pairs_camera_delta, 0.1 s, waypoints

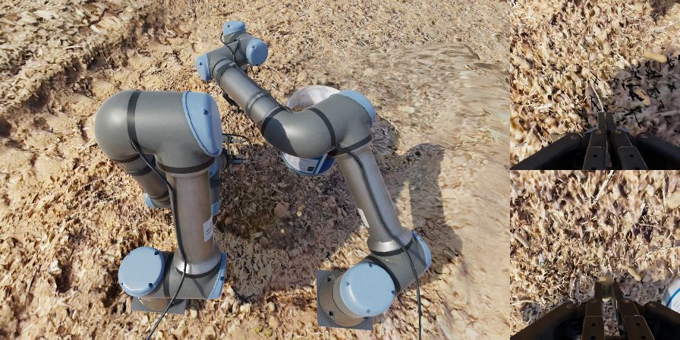R -58 -239 1151, 3 74 67, 99 -13 10, 13. L -102 -52 1133, 16 -14 98, 98 16 -13, 2. Camera 1017, 2 -50 -86

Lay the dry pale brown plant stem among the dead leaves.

R: position x=+23 y=-46 z=-97 rotation rx=+3.5 ry=+0.8 rz=+1.8 | L: position x=-43 y=+13 z=-6 rotation rx=-0.6 ry=+0.0 rz=+0.1 grip=-2
